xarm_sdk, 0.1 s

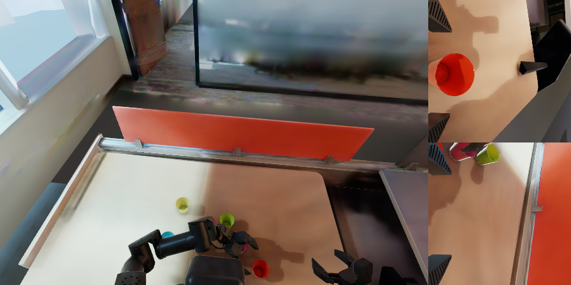R 264 -435 267, 73 36 -58, 40 -91 -6, 108. L 243 -193 109, -27 -74 -61, -94 34 0, 108. Camera -43 2 1241, 66 4 -75, 9 -100 3
right.set_servo_cartesian([264.5, -434.6, 266.7, -174.0, -54.1, 18.8])
right.set_gripper_position(850)
left.set_servo_cartesian([243.0, -193.3, 109.5, -180.0, -52.1, -109.7])
left.set_gripper_position(850)

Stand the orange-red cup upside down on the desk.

right.set_servo_cartesian([268.5, -425.2, 266.8, -173.9, -54.2, 18.7])
left.set_servo_cartesian([235.4, -207.3, 96.8, -179.8, -52.0, -109.9])
left.set_gripper_position(845)
